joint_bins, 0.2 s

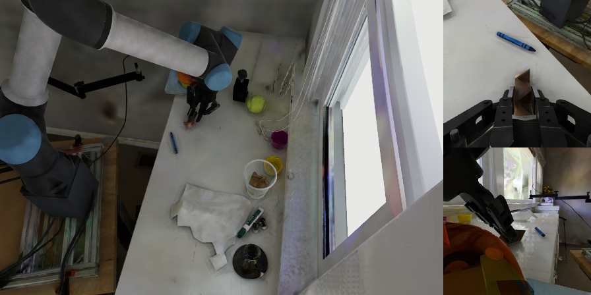R joints -156 -55 95 -93 -108 157, 421 252 28, -38 -52 -76, -80 60 0, 21. Camera 567 -425 933, -4 52 -85, 100 8 0

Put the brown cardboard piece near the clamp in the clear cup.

113 108 136 116 131 107 0
